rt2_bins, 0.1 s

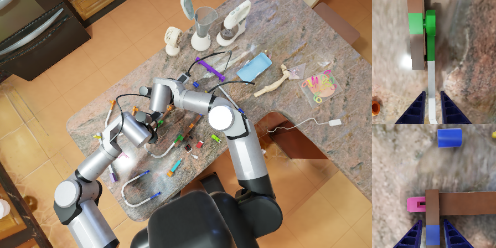R 512 -191 28, 19 -38 -90, -90 -43 -1, 27. L 393 23 47, 5 -10 -99, -90 -43 0, 20. Camera 223 -84 960, 15 -7 -99, -43 -90 0

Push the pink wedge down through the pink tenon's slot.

0 128 128 128 128 128 128 187 128 129 136 128 128 128 204
